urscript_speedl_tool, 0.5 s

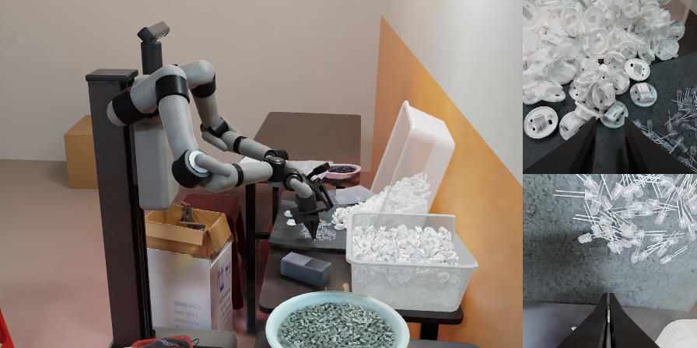R 154 790 1630, 20 98 -4, 97 -20 13, 1. L 216 771 1813, 73 54 -41, -47 -3 -88, 23. Camera 830, 0 34 94, 100 0 0

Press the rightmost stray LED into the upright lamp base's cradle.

speedl(in_tool([-0.014, -0.039, -0.018, -0.07, -0.12, -0.71]), a=5) # right
rq_move(255) # right
speedl(in_tool([0.000, 0.054, 0.024, 0.18, 0.00, -0.11]), a=5) # left
rq_move(187) # left
